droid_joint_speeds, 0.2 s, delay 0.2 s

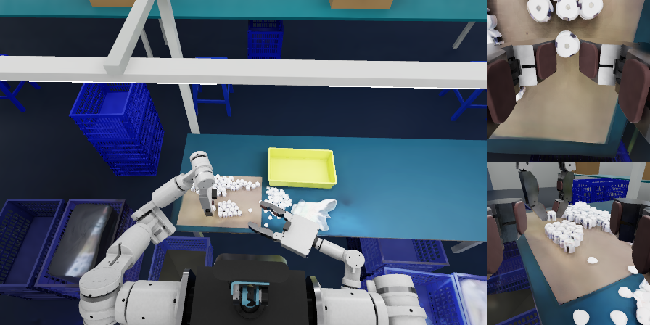R joints 87 -108 93 112 60 -75 109, 426 -21 112, 46 88 -10, 89 -46 -3, 101. L joints -137 -91 143 -97 -44 122 17, 483 208 32, -1 1 -100, -100 -4 1, 26. Camera -89 2 1332, 55 3 -83, 4 -100 -1

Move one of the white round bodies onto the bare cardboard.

[0.00, 0.00, 0.00, 0.00, 0.00, 0.00, 0.00, 0.00, 0.05, 0.46, -0.08, -0.36, -0.21, -0.02, 0.85, 0.75]
